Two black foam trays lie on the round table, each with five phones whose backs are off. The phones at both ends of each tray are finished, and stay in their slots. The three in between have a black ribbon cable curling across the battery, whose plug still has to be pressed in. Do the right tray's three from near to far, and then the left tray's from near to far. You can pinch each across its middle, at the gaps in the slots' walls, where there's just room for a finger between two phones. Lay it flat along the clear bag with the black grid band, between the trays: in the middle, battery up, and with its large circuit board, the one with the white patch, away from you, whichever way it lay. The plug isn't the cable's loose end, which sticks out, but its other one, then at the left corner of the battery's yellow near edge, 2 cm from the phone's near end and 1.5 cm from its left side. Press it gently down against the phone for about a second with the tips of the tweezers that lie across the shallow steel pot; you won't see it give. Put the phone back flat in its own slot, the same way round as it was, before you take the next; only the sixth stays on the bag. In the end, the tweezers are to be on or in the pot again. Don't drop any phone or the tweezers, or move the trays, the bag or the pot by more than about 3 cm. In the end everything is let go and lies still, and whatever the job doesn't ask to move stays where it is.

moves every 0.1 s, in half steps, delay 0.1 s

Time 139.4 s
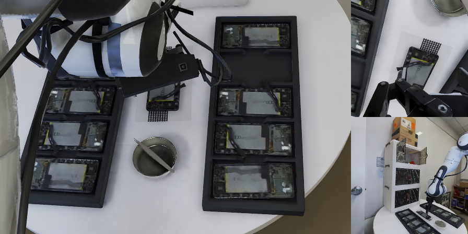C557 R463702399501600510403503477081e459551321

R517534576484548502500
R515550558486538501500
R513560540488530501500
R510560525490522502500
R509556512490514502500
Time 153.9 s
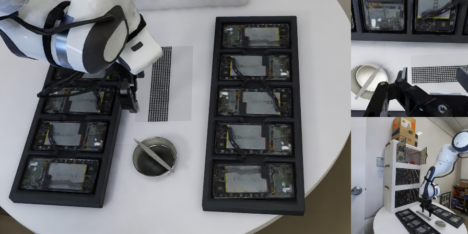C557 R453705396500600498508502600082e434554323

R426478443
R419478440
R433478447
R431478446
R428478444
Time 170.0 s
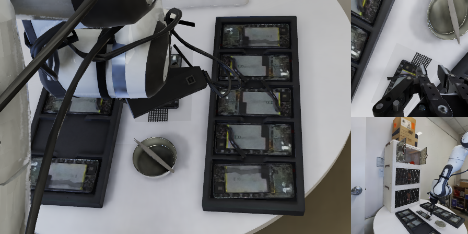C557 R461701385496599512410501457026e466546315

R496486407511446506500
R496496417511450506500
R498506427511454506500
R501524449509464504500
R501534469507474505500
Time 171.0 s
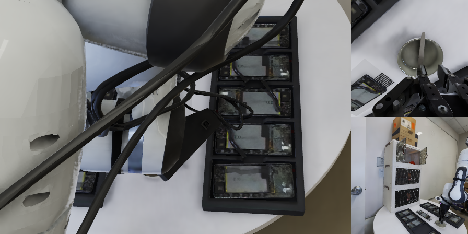C557 R458706361484598514433500425026e479546309

R516536525
R514536528
R514536528
R514534528
R514532528
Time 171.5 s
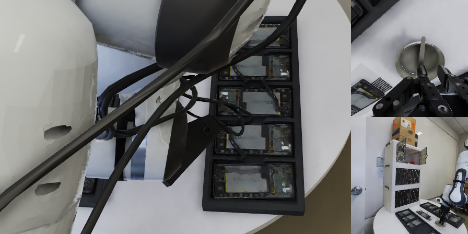C557 R458709360483598515434500425026e480549311

R514526528
R514524526
R513524524
R515524523
R515524523
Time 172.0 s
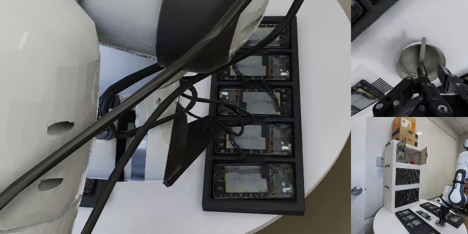C557 R458710361484597515434501425026e479550312

R513522520
R508522510
R504522501
R500522492
R499522488
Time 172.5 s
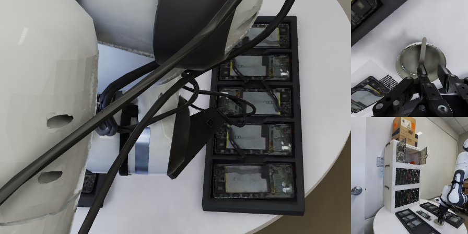C557 R460710365485597517435504424026e479551313

R499522486
R499522486
R499522486
R499522486
R499522486
R499522486
R499512486
R499502486
R499482486
R499462486
R499456486497502503529
R499450486497502503529
R498452484496500501527
R500456484496500501518
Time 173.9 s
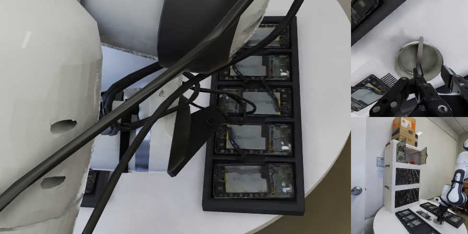C557 R460709366484597517435503424042e480550312

R498460482496500501509
R498462482
R500462482
R500464482
R503464485
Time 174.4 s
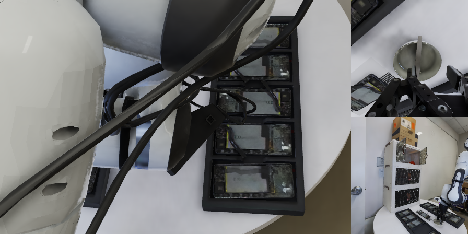C557 R459708365483597516435501424055e480549311

R504470491
R505478497
R502488502
R501498504
R499504504
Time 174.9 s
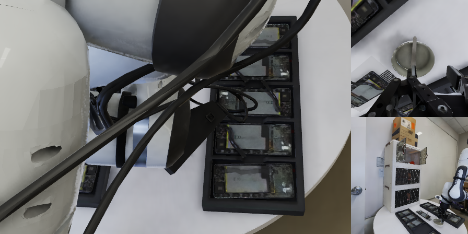C557 R460703363484598515435501424055e480545307

R499508504
R499508504
R499508504
R499508504
R499508504
R499506506
R499506506
R502504508
R502502508
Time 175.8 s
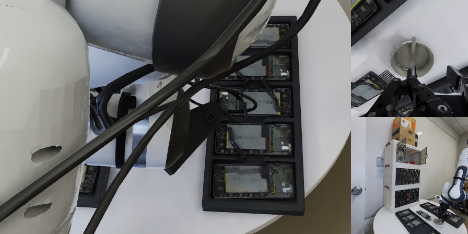C557 R460704363484598515435501424055e480545307

R501502506
R501500504
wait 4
R502500508502502502500
R505500515505502503500
R507500523507504505500
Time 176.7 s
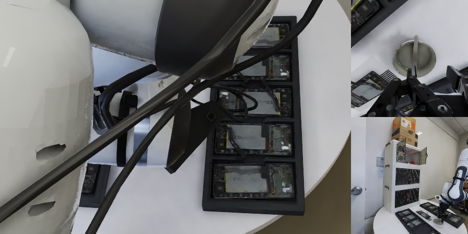C557 R460704364484597516435501424055e480546307

R510500525508504507500
R508500525508504508500
R507500523508504508500
R505500521508502508500
R505500521508500508500
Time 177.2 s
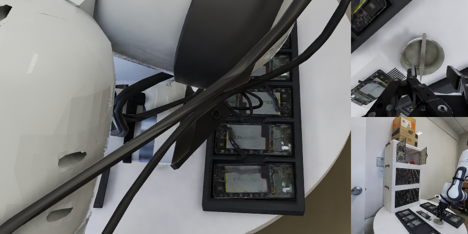C557 R462704368482597519432502427055e483547307

R502500520508500508500
R502498516506498507500
R500498510505498505500
R499498506505496503500
R499498504
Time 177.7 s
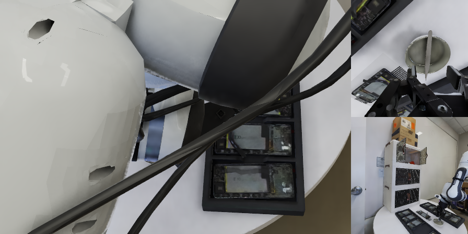C557 R463704370480596521430501428055e487549306

R499498504
R499496504
R501498504
hold
hold
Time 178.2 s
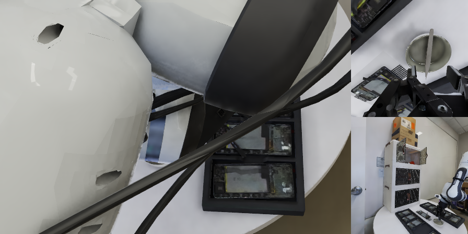C557 R462704371479595522432502427055e488550305

hold
hold
hold
hold
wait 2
R500514500498500500471
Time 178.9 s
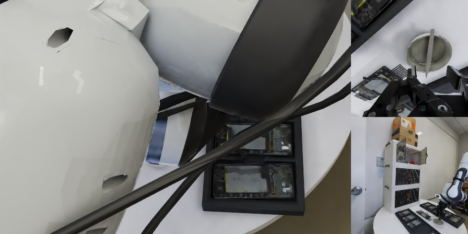C557 R462704371478595523432502427055e489550305

R498526500498500500471
R498534502498500500473
R500534502500500498483
R502534502500498498492
R502530500
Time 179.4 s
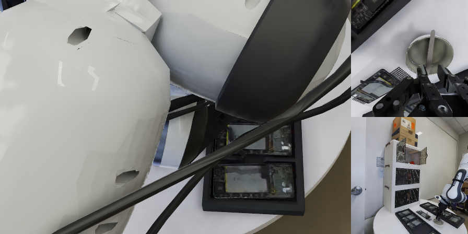C557 R462707371477595523432501427026e490553307

R504528499
R504526499
R506526499
R504524499
R504518499
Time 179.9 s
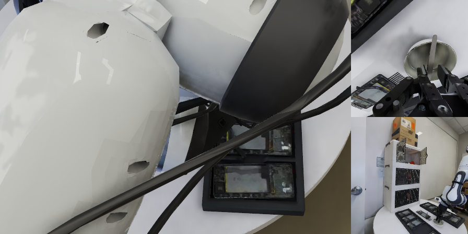C557 R462711371477595522432501427026e491556309

R504512501
R504508501
R504506501
R504504499
hold
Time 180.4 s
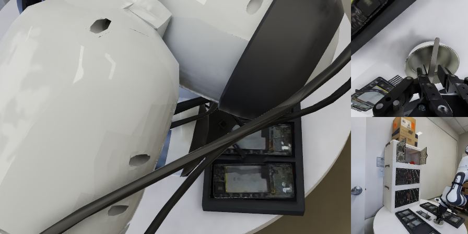C557 R462713371478595522432501426026e490558310

hold
hold
hold
hold
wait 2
R500498500500502500474
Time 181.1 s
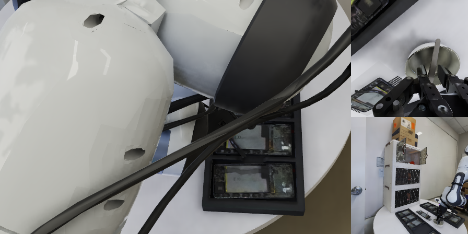C557 R462713371478595522433502426026e490558310

R500498500500502500474
R500498500500502500477
R500498498500502500486
R500498498500500500491
R500498498500500500491
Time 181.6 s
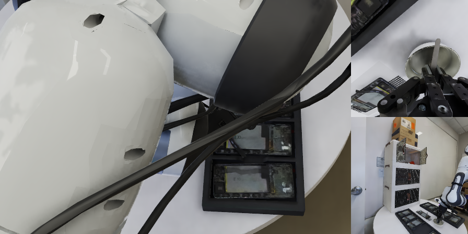C557 R462713371478595522432502426010e489557310

R500498498500500500491
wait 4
R500484498
R500468498
R500442502497500497491
R499416504492500493491
R501420512482500485491
R504432520472500477491
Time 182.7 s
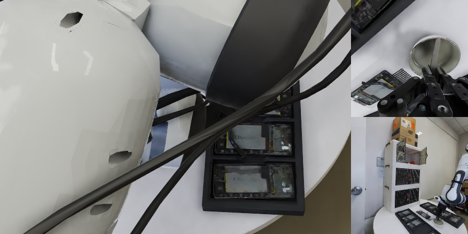C557 R463708373480595523432503427010e486553310

R507454531466500467491
R508474545461500462491
R507486558460500458491
R510494563458502458491
R516502564458502458491
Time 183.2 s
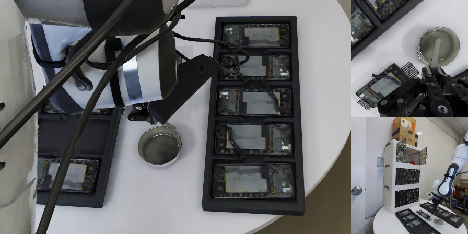C557 R463700379500600503433502426010e467544313

R524508562458502458491
R528518561460500460491
R527528557463500461491
R524532544471500472491
R520540534475500479491
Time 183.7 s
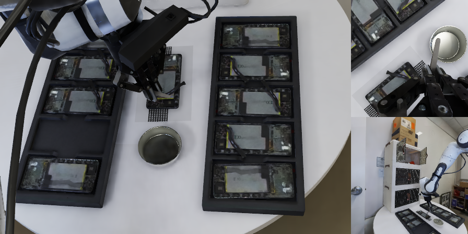C557 R464696389524595481433502426010e452550321

R520544524480500482491
R520542518482500485491
R515542513485500489491
R512540508488500492491
R511538504491500496491
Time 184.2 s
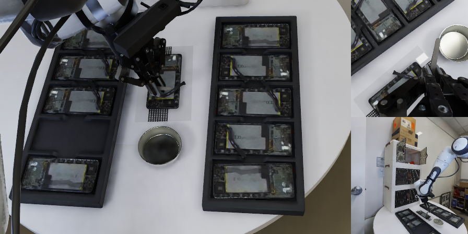C557 R465700393533591474433503426010e448559326

R510534500491500496491
R509530496491500498491
R509528496491500498491
R507524494491500498491
R507522494493500497491
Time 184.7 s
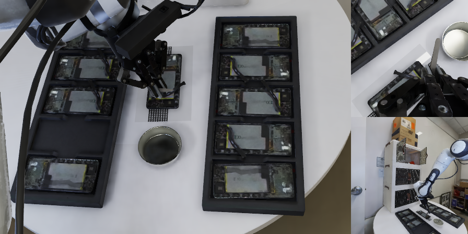C557 R466703394533590473433502426010e448562328

R507520494493500497491
R507518494493500497491
R507518494493500497491
R507518494493500497491
R505516495494500499491
R503512497
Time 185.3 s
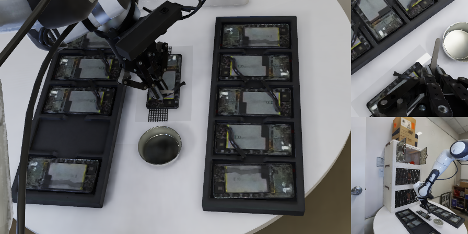C557 R466704394534590472433502426010e448563328

R502506500
hold
hold
R500496500
R500496498
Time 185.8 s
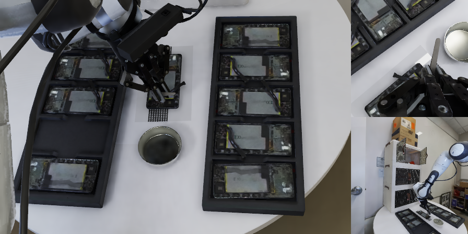C557 R467706394535589470433501426010e448565329

R499498496
R499498496
R499498496
R499498496
R499498496
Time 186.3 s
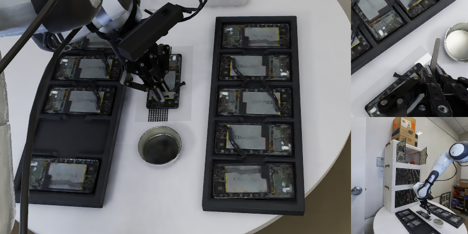C557 R467706394535589470433501425010e448565329

R499498496
R498502498
R498506502
R498510500
R498512500
R496516499
R493520495
R493518497
R494516499
R494514501
R495512503
R495510503
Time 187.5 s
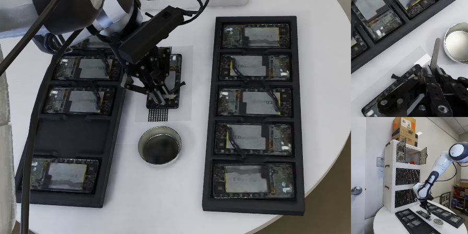C557 R467707393534589469433500425010e448566330

R497510503
R497508505
R499506504
R499506504
R499506504
R499506504
R499506504
R499506504
R498506502
R498504502
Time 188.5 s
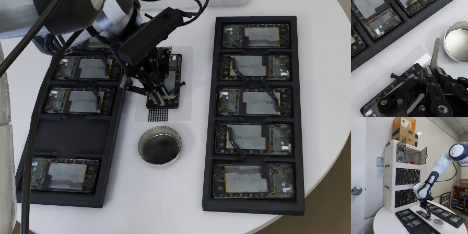C557 R466708393534589470433500426010e448566330

R498504502
R498504502
R498504502
R500504502
R500504502
R500504500
R500504500
R500504500
R500490500
R500476500
R499466496503500503491
R498454490505500505491
R497454468511500514491
R495456448517500523491
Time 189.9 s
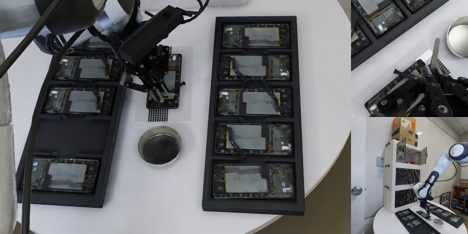C557 R466708396532591474433502426010e449565329

R494458426523500532491
R494460409527500537491
R492458399530498541491
R491458395530496543491
R487458396531496540491
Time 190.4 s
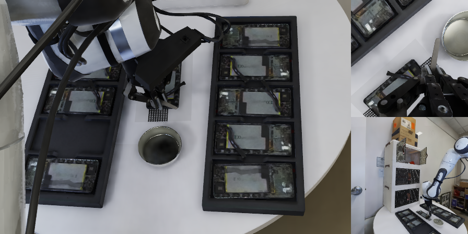C557 R465708390513599493432503427010e460555323

R488458398531496540491
R487462403531494536491
R488464408528494535491
R493478422522494526491
R494492436516494519491
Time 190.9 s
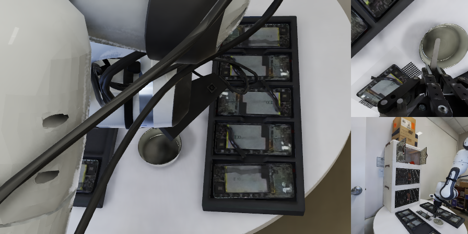C557 R463705378487598516430502429010e478550312

R492512453508492510491
R485522469503490505491
R485526477500490502491
R486520483498490500491
R495516485498490498491
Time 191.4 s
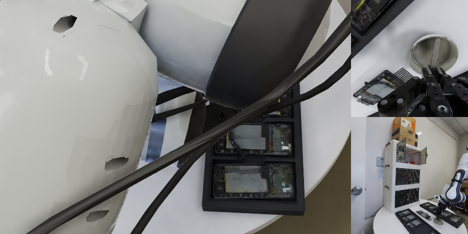C557 R463708372479595523429502429010e488553308

R501516487497490497491
R504518491497492495491
R506516490497492495491
R508514490497490495491
R506512490497490495491
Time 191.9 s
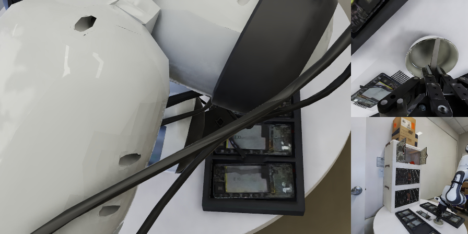C557 R461710372478595524429501430010e489556309

R506510490497490495491
R506506489497490495491
R506504489496490493491
R506502489496490493491
R508502488496490493491
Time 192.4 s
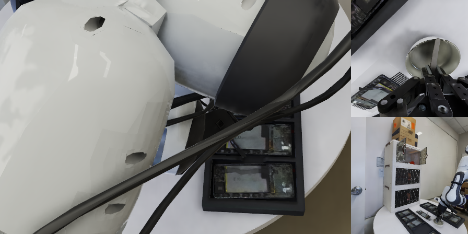C557 R461711372478595524429501430010e490557310

R506502489494490493491
R506500489495492495491
R504496491495494497491
R505494493495496497491
R507494492
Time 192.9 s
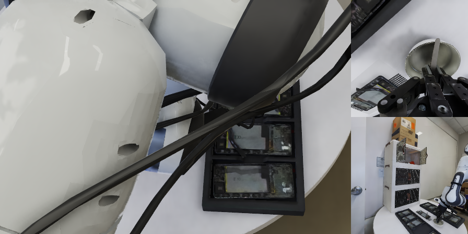C557 R462713371479595523432502427010e488557311

R505494495
R501494496
R499496496
R497500497
R497500495
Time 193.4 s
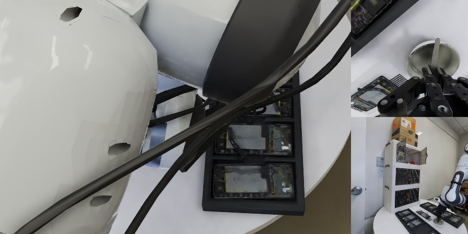C557 R463712371480596521433502426010e487555311

R495502495
R495500497
R497500497
hold
hold
hold
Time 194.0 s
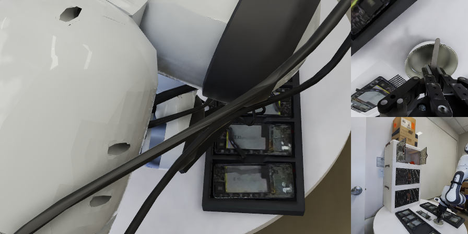C557 R462712370480596520432501426010e487555311

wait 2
R500504502
R498508502
R498510502
R500512500
R500512500
R498510502
R497510503502500502517
R497510505502500502517
R497510505502500502517
R499508504502500500508
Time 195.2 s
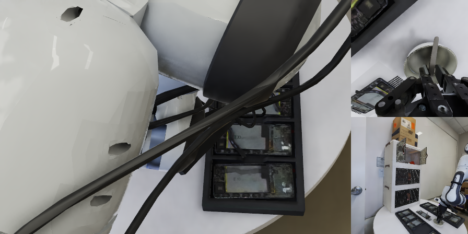C557 R462712370480596520432501427022e487556311

R501506504
R501504506
R501502506
R501500506
R503500505
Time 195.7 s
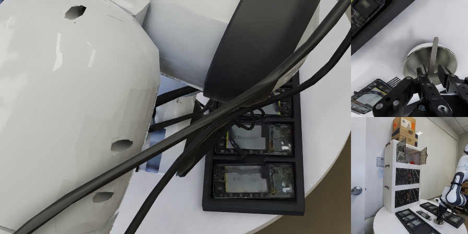C557 R462713370480596521432502427026e487557311

hold
hold
R500488498
R500474498
R500454500
R498432502498502500500
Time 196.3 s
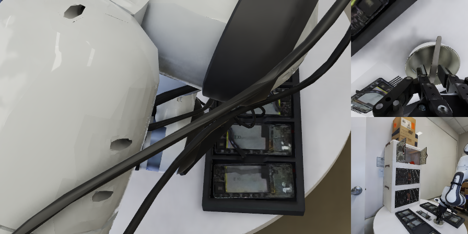C557 R462713371480596522432502427026e487556311

R501434514496512499500
R502442520491522496500
R505458534487534495540
R503472549484542491540
R504482565481548490540
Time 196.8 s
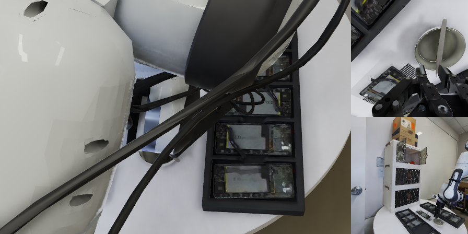C557 R463706377484596523425503434033e482551311

R504486575481550490540
R505488579480552492535
R509490578480554492526
R513492577480554494517
R513496577479556497508
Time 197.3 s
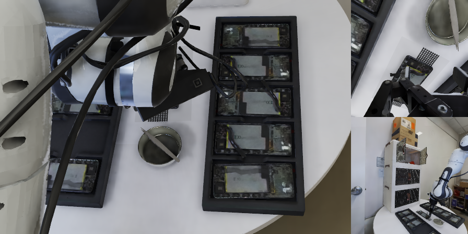C557 R463704392496598517409503460077e467551318

R511504575479556498500
R511510577480556500500
R510526572480550502500
R508538566482546502500
R507554550484536503500
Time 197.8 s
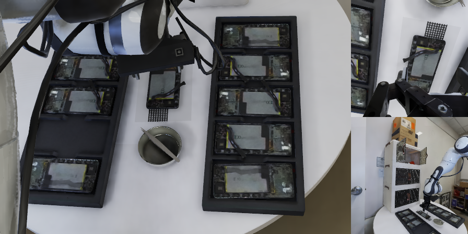C557 R465702408503600508401503490081e457556324

R506564536486528503500
R503562522489520505500
R502558510491514504500
R501550504493510506500
R502540498493508506500
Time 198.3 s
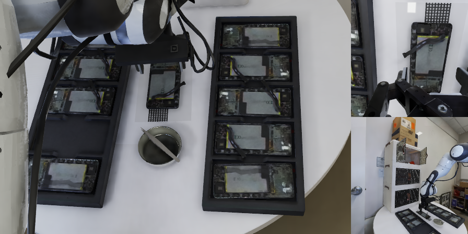C557 R465710414504600503400504502081e455566329

R501532496493508506500
R501528494495506505500
R500526492495506505500
R500526490495506505500
R499524488495506505500
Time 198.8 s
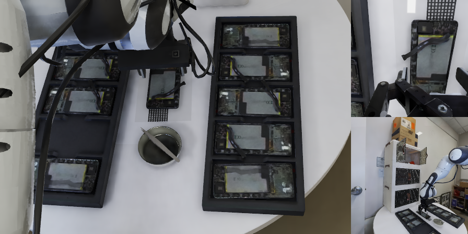C557 R466715415504600503400504503081e455570330

R500522490495506505500
R500518490495506505500
R498514492495506505500
R500510492497506505500
R500510492497506505500
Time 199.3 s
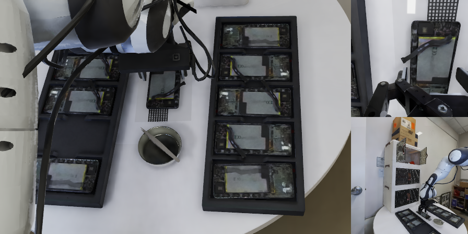C557 R466717415504600502400504503081e455572331

R500508490495506505500
R500508490495506505500
R500508490497504505500
R501506494
R501504496
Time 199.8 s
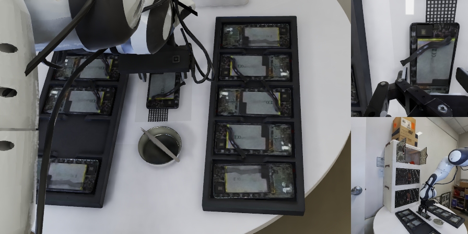C557 R465717414502600501400502506081e455572331

hold
hold
hold
hold
R496498499
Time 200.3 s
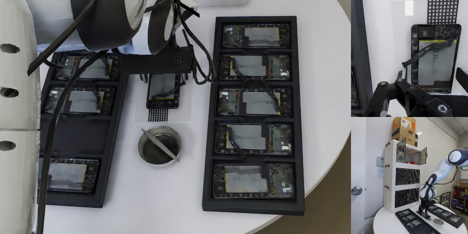C557 R466718414502600501400502506081e456572331

R494498499
R494498499
R496498499
hold
hold
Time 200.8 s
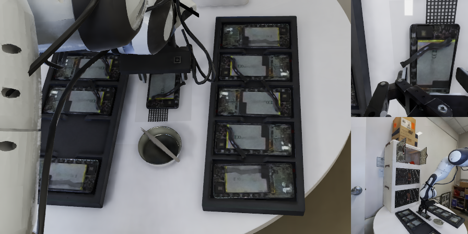C557 R465718414501600501400501505081e456572331

hold
R502498498500500498467
R500498498500500498467
R500498498500500498469
R500498498500500498478
